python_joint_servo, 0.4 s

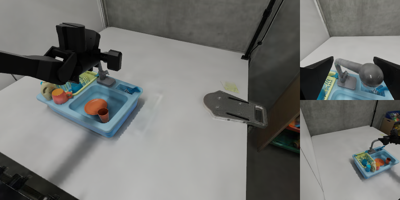R joints -3 129 87 24 -15 2, 634 17 281, 94 22 -28, 20 -97 -10, 85. Camera 206 -359 576, 65 28 -71, 40 -91 1
arm.servo_j([-0.045, 2.243, 1.526, 0.422, -0.263, 0.031])
arm.gripper.move(0.085)

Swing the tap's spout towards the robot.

arm.servo_j([-0.018, 2.179, 1.418, 0.468, -0.234, 0.039])
arm.gripper.move(0.086)
